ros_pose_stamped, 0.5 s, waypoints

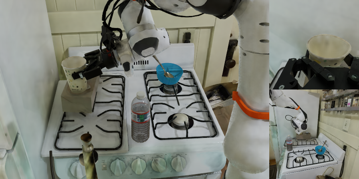R 513 390 230, 13 94 -31, 99 -14 -1, 81. Camera -389 393 759, 80 -20 -57, -24 -97 0
pose: {position: {x: 0.5131, y: 0.3895, z: 0.2298}, orientation: {x: -0.611, y: -0.529, z: -0.442, w: 0.390}}
gripper: {position: 0.0812}

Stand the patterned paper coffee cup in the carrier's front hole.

pose: {position: {x: 0.5194, y: 0.3900, z: 0.2138}, orientation: {x: -0.606, y: -0.529, z: -0.447, w: 0.391}}
gripper: {position: 0.0811}
